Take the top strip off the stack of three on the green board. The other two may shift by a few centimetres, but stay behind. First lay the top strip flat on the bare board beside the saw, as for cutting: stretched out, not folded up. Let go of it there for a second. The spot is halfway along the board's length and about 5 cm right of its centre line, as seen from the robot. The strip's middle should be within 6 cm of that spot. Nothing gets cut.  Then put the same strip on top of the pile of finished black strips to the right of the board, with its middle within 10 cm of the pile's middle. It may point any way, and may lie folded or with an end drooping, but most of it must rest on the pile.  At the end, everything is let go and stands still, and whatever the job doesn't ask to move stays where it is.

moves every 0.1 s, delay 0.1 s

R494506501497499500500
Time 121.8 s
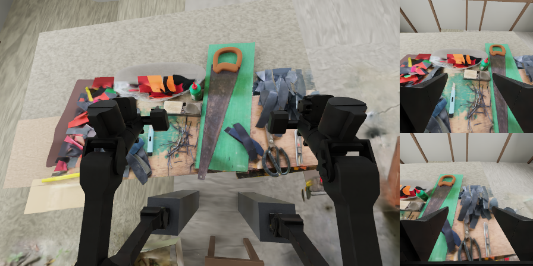C573 R557631299502564577600498500086 L442630303501563578600498500085

R488513502493497499500
R478525503487494498490
R471533503483492498490
R465542505479491497490
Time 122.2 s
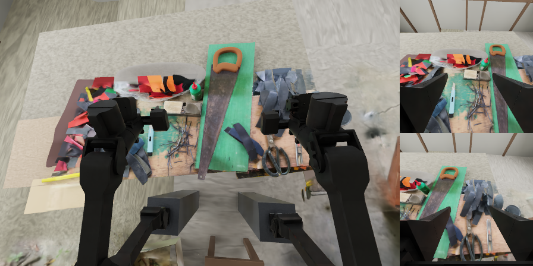C573 R551639300498573568600496506075 L442630303501563578600498500085

R464547505477490497494
R465549505476489497486
R466549505477489497500
R469552504477490497490
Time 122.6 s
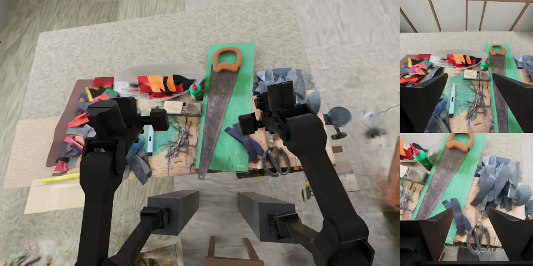C573 R537657302494591541598497521057 L442630303502563578600498500085

R471554504476490497500
R479550504478490497500
R484545503481491498500
R490536502486493498500
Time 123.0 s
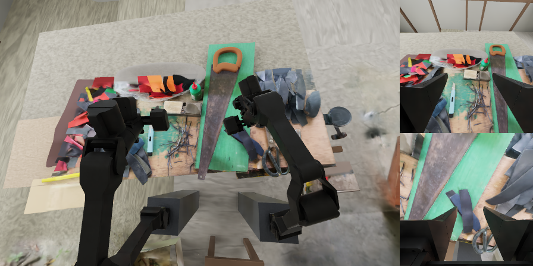C573 R527678303495599510594501535051 L442630303502563578600498500085

R493530501488495498500
R496520501492496499500
R498513501495497500500
R500505501
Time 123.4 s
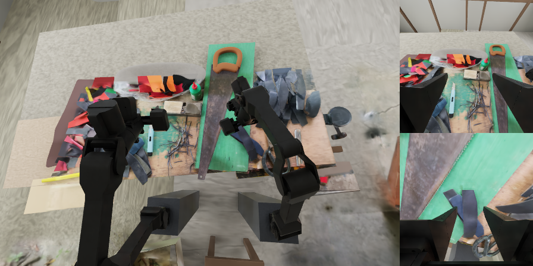C573 R524689303496600495591505540051 L442630303502563578600498500085

hold
hold
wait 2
R500502499
R501504499
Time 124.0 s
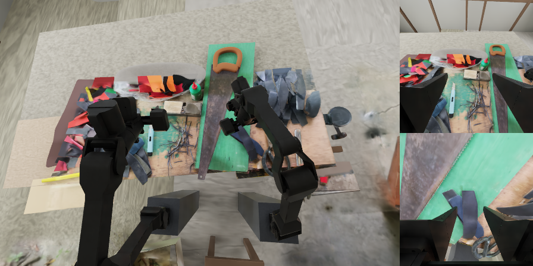C573 R524690303496600494591506541051 L442630303502563578600498500085

R501505499
R500504499
R500504500
R501504499
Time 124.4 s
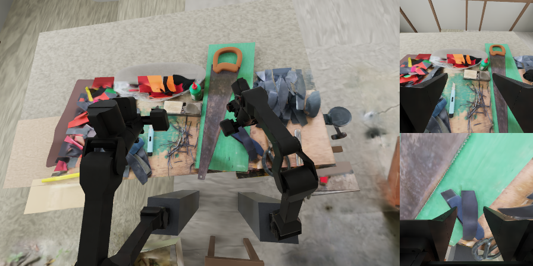C573 R525691303496600494591506541051 L442630303502563578600498500085

R501504499
R500503499
R500503500
R500504500
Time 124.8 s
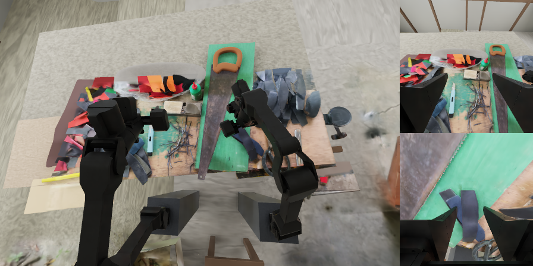C573 R525693302496600494591506541051 L442630303502563578600498500085

R501504500500501500500
R500505499
R500505500
R500504500
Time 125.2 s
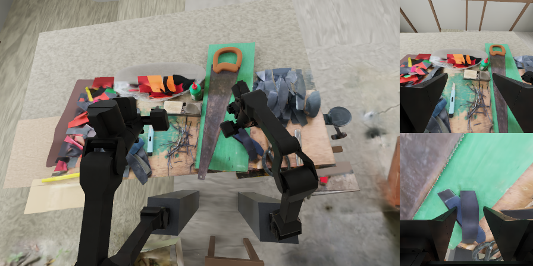C573 R525694302496600494591506541051 L442630303502563578600498500085

R501504500
R500504500
R500505500
R500506500
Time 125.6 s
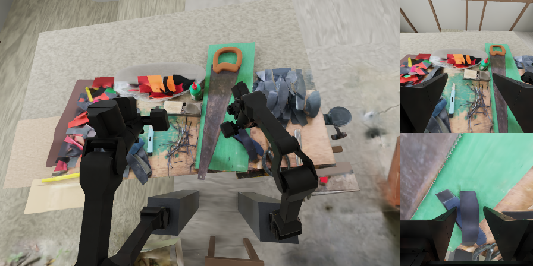C573 R525696302496600494591506541051 L442630303502563578600498500085

R500505500
R500500500
R500500500
hold
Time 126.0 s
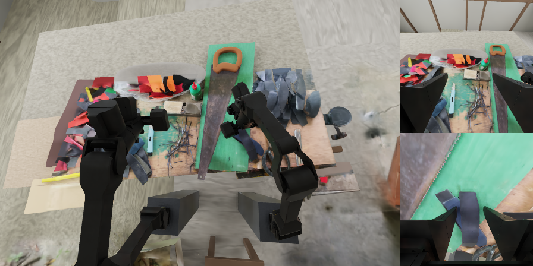C573 R525696302495600494591507540051 L442630303502563578600498500085

hold
R500501500500500500480
R500501500501500500480
R501501500500500500490
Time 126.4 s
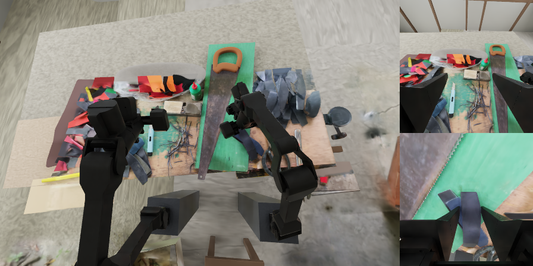C573 R524696302495600494591507541038 L442630303502563578600498500085

R502502500
hold
hold
R501495500500500499506
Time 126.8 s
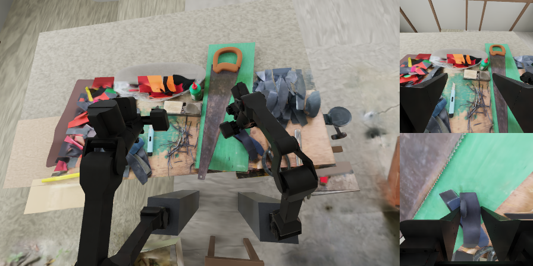C573 R524696302495600494591507541035 L442630303502563578600498500085

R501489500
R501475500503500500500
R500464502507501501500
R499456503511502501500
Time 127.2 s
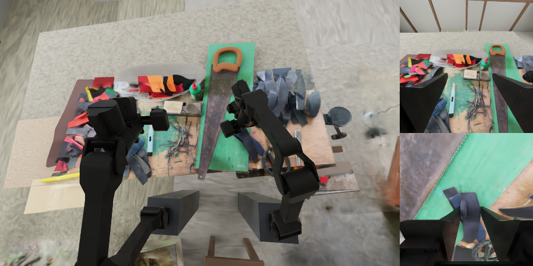C573 R525690302496600496591505541034 L442630303502563578600498500085

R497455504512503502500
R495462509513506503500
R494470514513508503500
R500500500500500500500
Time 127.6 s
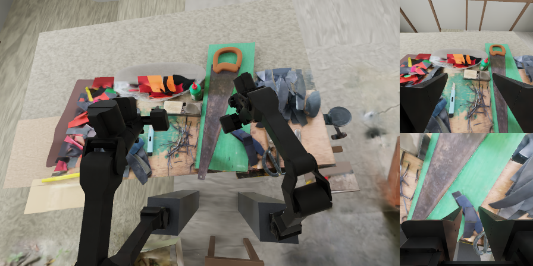C573 R523675305493599513593502535031 L442630303502563578600498500085

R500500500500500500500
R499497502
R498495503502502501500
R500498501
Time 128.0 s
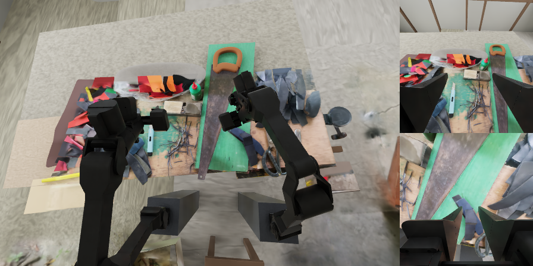C573 R523674306493599516594501533031 L442630303502563578600498500085

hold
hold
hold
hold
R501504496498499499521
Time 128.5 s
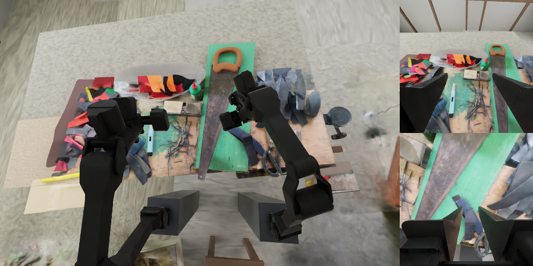C573 R523674306494599516594501533031 L442630303502563578600498500085

R503508493495499498521
R506514487489500496511
R509519483485500494500
R510520480484499494500
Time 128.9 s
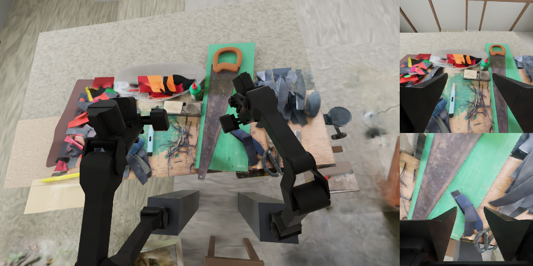C573 R525677303497600505594501534052 L442630303502563578600498500085

R509521481484499494500
R507516485488499496500
R506513487490500497500
R504509492493500498500
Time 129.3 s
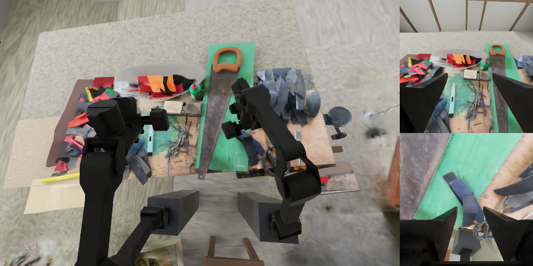C573 R528684296504599486594501535051 L442630303502563578600498500085

R503506494495500498500
R501502497
hold
hold
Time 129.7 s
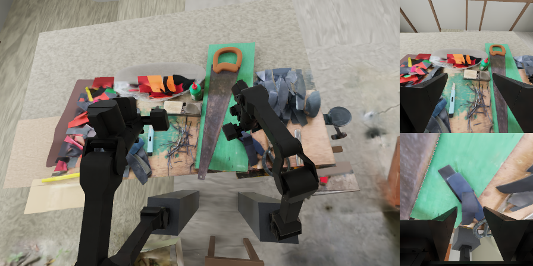C573 R529686294506598481594501535051 L442630303502563578600498500085

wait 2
R501507498
R502513497
R502516496
R501513498
R501509498
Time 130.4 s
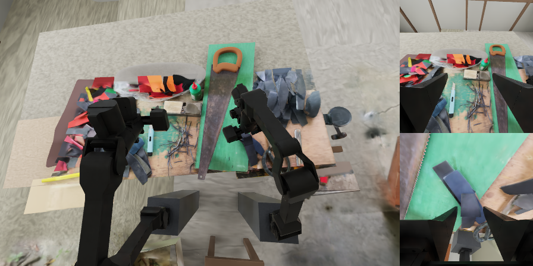C573 R530691293506598481594501535051 L442630303502563578600498500085

R501506498
R501502499
hold
R500500500500500500480
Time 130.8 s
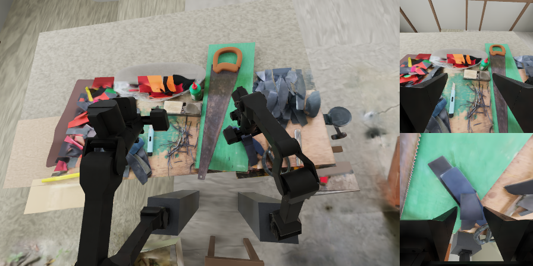C573 R530693292506598480594501535051 L442630303502563578600498500085

R500499501500500500480
R499499501500500500491
hold
hold
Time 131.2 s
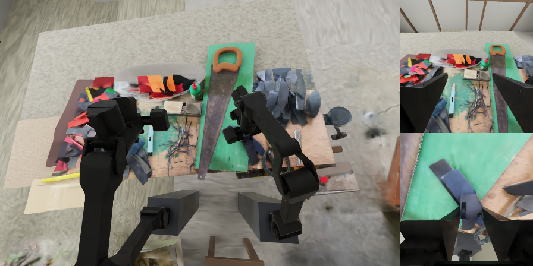C573 R530693292506598481594501535035 L442630303502563578600498500085

hold
R500495500500500500506
R501489501
R500479502504500501500
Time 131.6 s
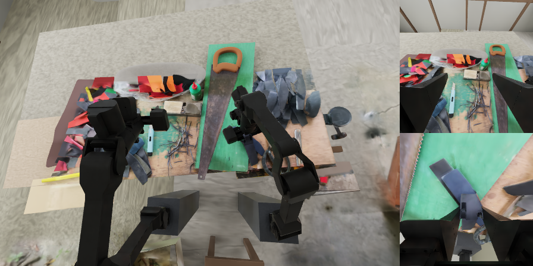C573 R530692292506598480594501535035 L442630303502563578600498500085

R499472503509500503500
R497468506515501505500
R496468509518503506500
R495472515519504507500
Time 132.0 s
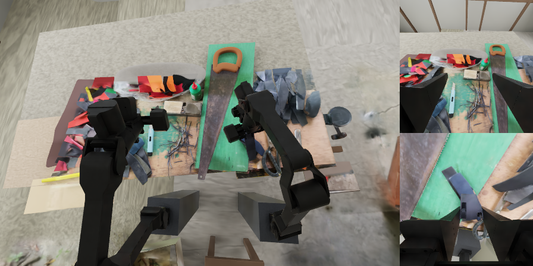C573 R529681294502600494594500535035 L442630303502563578600498500085

R493477518518505507500
R493486517516504505500
R494492515513504504500
R496496508507502502500
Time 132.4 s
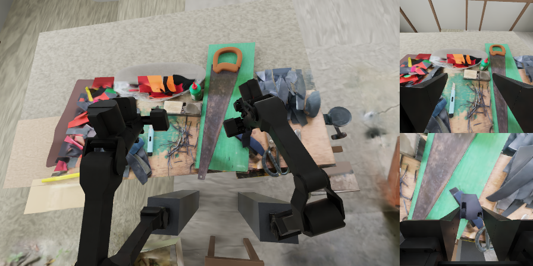C573 R527674301494598518596501529035 L442630303502563578600498500085

R499498502
hold
hold
hold
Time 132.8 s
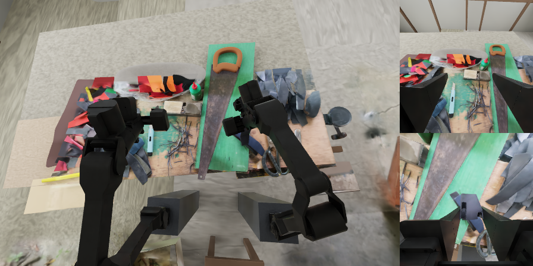C573 R526673302493597522596500528035 L442630303502563578600498500085

hold
R502501509502502501500
R503503519504504501500
R505506531507509502500
R506508540509512502500
R505511544510513502500
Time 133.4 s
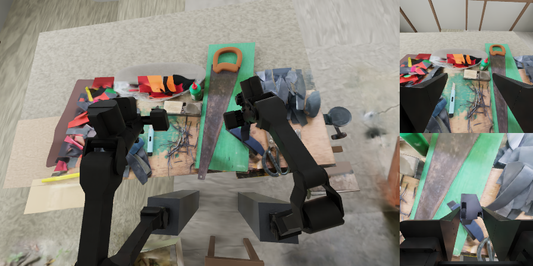C573 R528675311494595530598500520035 L442630303502563578600498500085

R504514546511513501500
R502517545511513500500
R501519545511514500500
R501522544511514500500
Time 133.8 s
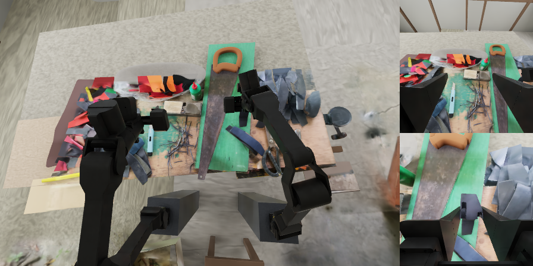C573 R529682329500590544600499502035 L442630303502563578600498500085

R501523542511514499500
R501523538508511499500
R501521534505509499500
R502518527502504499500
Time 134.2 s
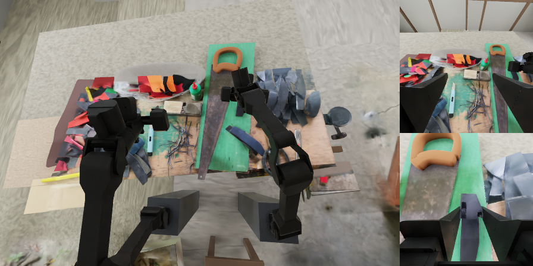C573 R529690345511583555599498484035 L442630303502563578600498500085

R501519521
R501518513
R500513508
R501506505
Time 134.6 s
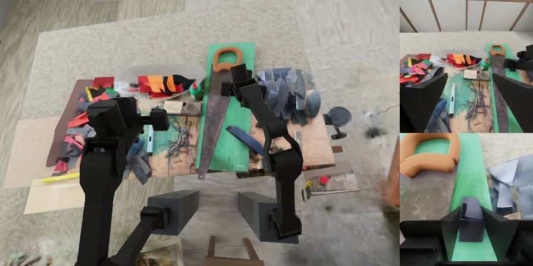C573 R530696352512582555598498482035 L442630303502563578600498500085

R501506501
R500505499499500500518
R501505499499500500518
R499505499499500500512
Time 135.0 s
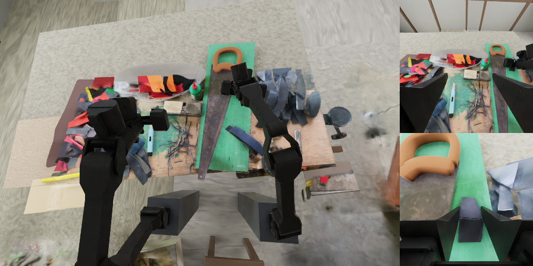C573 R531696354513582556598498481047 L442630303502563578600498500085

R498505498
R498505499
R499505499
R499506498
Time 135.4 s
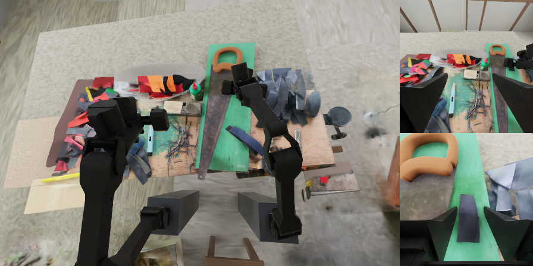C573 R531696354513582556598497481052 L442630303502563578600498500085

R499505498
R499501498
R499495499
R497493490492500502500
R495490482485500504500
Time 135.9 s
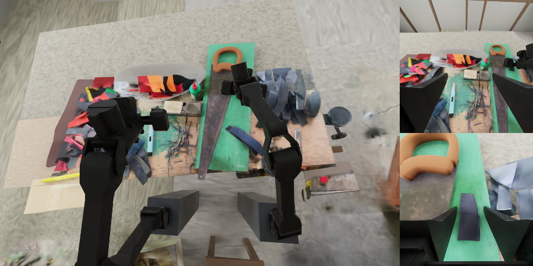C573 R530695353512583554598497482052 L442630303502563578600498500085

R495489479482500504500
R496493477481500504500
R498496487490500503500
R500499495497500501500
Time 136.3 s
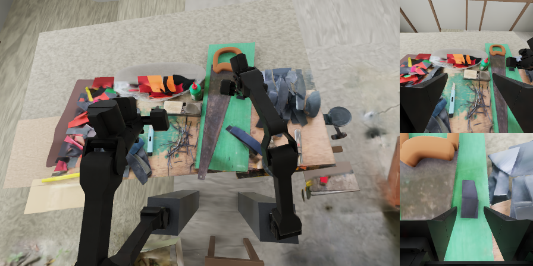C573 R528691345508594533598498482052 L442630303502563578600498500085

hold
hold
hold
hold
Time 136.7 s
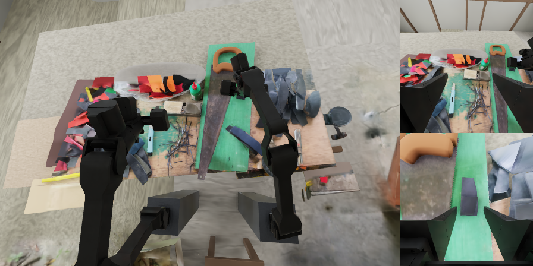C573 R528692344507594532598499482052 L442630303502563578600498500085

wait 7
R501500502
R500500504501500500500
R500501505502501500500
R500502504502501499500
R500502505502500499500
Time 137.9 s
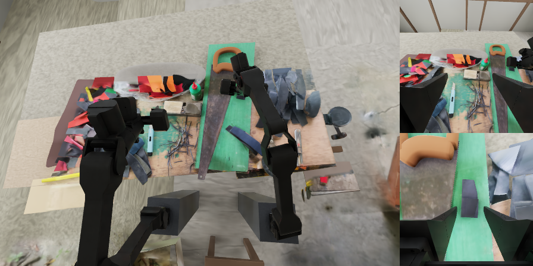C573 R529692346508594534598499481052 L442630303502563578600498500085

R501502505502500499500
R500501504502500500500
R501501504502501500500
R502502505502501500500
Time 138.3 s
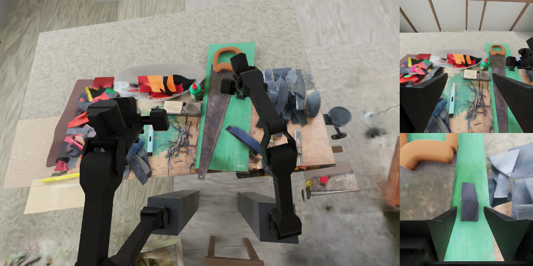C573 R529692347509593536598498481052 L442630303502563578600498500085

R501502504502500500500
R500502504502500499500
R500502504
R501501504502500499500
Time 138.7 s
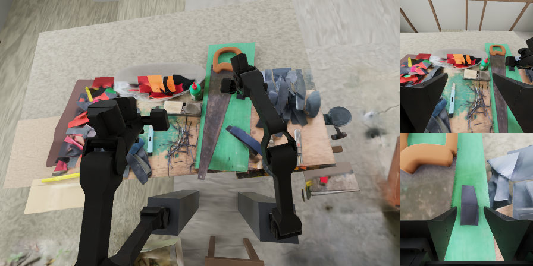C573 R529693349510592539598498480052 L442630303502563578600498500085

R500501505503500500500
R500503504
R501501504502501500500
R501501504502501499500
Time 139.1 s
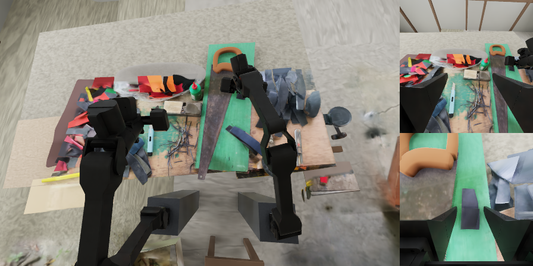C573 R529693351510590542598498480052 L442630303502563578600498500085

R500503504502501499500
R501503505
R500503504502500500500
R501503504
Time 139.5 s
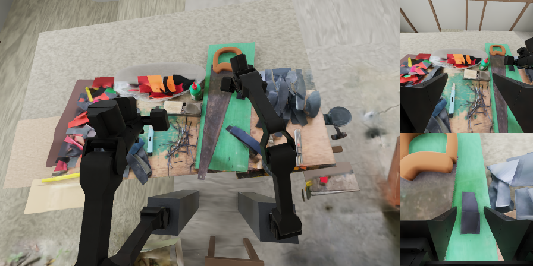C573 R530694352511589544598498479052 L442630303502563578600498500085

R500504503
R500502504501500500500
R500504503
R500504503
